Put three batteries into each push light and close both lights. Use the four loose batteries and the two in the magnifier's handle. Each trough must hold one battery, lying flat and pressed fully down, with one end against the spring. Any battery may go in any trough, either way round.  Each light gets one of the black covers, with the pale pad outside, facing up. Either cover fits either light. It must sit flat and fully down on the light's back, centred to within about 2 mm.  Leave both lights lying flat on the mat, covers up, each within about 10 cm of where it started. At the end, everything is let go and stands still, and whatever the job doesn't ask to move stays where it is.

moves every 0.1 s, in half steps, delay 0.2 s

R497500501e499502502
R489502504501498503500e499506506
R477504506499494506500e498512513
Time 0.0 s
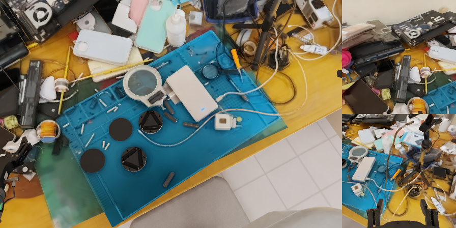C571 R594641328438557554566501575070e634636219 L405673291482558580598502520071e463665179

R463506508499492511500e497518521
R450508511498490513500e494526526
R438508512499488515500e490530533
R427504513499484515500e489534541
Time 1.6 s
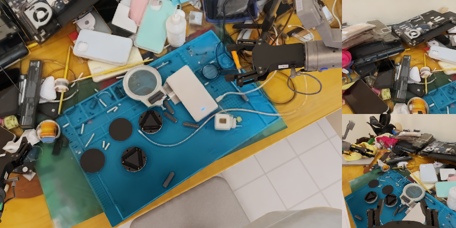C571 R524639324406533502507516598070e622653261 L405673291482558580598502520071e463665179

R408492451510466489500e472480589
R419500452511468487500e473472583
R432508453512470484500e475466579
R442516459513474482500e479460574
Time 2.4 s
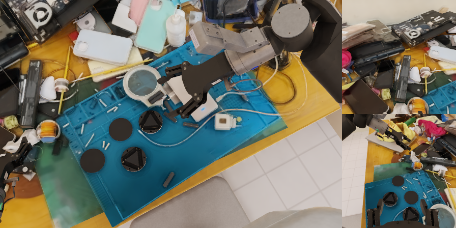C571 R496644306421554470469507595070e613642291 L405673291482558580598502520071e463665179

R497540496517488475500e491446547
R505540503515490474500e491446540
R513538511514494476500e494448535
R518538518515496478500e499450529
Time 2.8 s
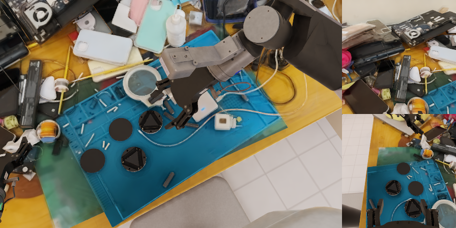C571 R495653303435569469460504592070e611632300 L405673291482558580598502520071e463665179

R521536521514496480500e500454522
R522530524511498481500e499456520
R523526525511500483500e501460516
R523522525510502485500e501466512
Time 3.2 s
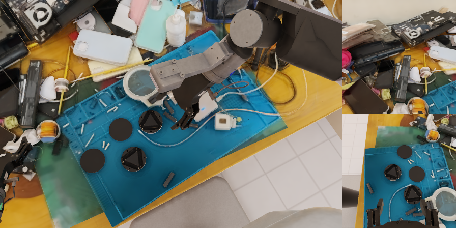C571 R499660306447580474458502591070e611623305 L405673291482558580598502520071e463665179

R523518522509502487500e502472510
R517514520507500490500e501478507
R513510515505500494500e500484504
R508504511e501490503
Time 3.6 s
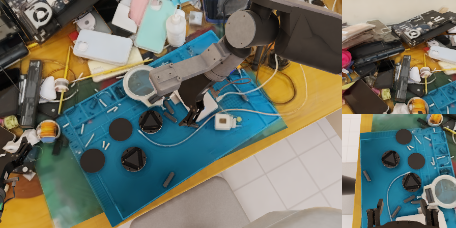C571 R503665309454586478459501591070e611618307 L405673291482558580598502520071e463665179

R504500506e499494502
hold
hold
hold
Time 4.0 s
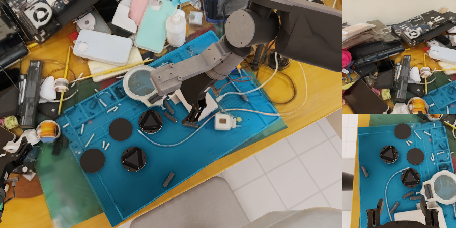C571 R504665310456587479459500591070e611616307 L405673291482558580598502520071e463665179

hold
R499502502e496498503
R494502504504496500500e494498504
R487504505510488503500e488498505
R476506504513482506500e485498508
R471512504514478507500e480498510
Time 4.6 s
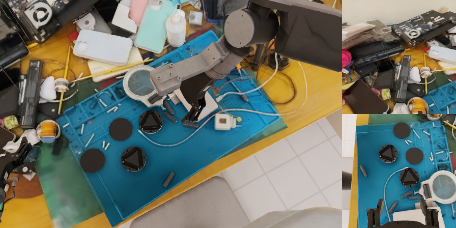C571 R503666311455587481455497589070e610616308 L405673291482558580598502520071e463665179

R466514506519472507500e476496513
R463514502522466509500e471496513
R461516499524462510500e471494515
R460520496525458508500e466492515
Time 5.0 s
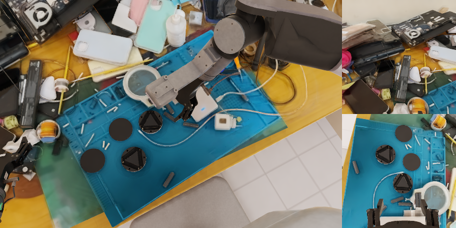C571 R496668312454587484439482577070e606615310 L405673291482558580598502520071e463665179

R462522495526454506500e461490516
R464524491527448504500e461486516
R470528488530446503500e459484516
R476532486529442501500e460484514
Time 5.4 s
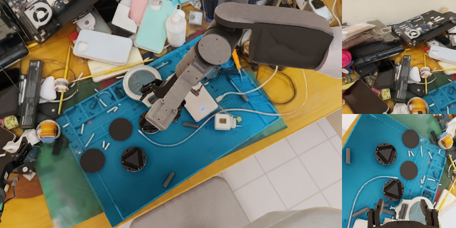C571 R489673311454588485419466548070e599613313 L405673291482558580598502520071e463665179

R486534484528440498500e458482513
R495536488528440493500e458480513
R503538488527440491500e459478511
R511540492525440490500e460478509
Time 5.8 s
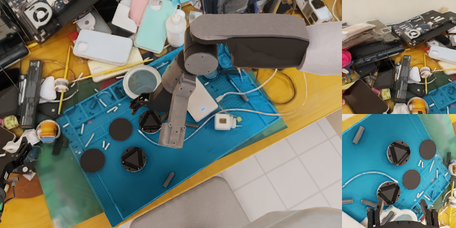C571 R487680309462591485408462503070e591610315 L405673291482558580598502520071e463665179

R519540498524442487500e463478508
R527538504523444485500e463478507
R531534509520446481500e464478505
R535530515519452480500e467478504
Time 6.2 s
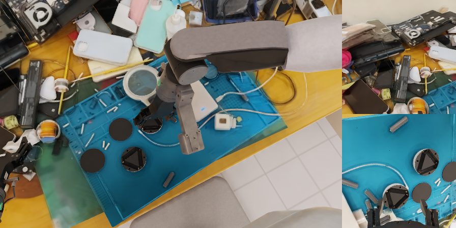C571 R491688308476596488413473458070e584606317 L405673291482558580598502520071e463665179

R536524522518456482500e472478502
R536518522515462483500e477480502
R532514522512468484500e478484500
R524510519510474485500e480488499
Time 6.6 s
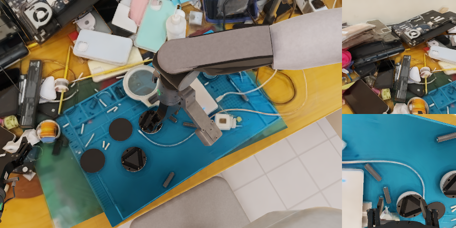C571 R499694312492600495429491430070e579602318 L405673291482558580598502520071e463665179

R519506516507482490500e485490499
R511502510505490494500e493494501
R505500503e496498500
hold
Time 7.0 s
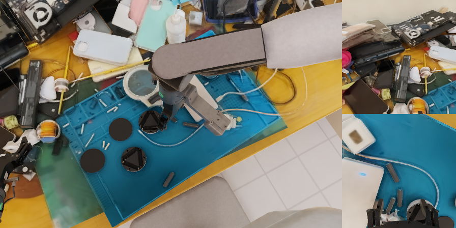C571 R503695316500600500439500421070e576600318 L405673291482558580598502520071e463665179

hold
hold
hold
R498504499500500500460
R500508500500502500460
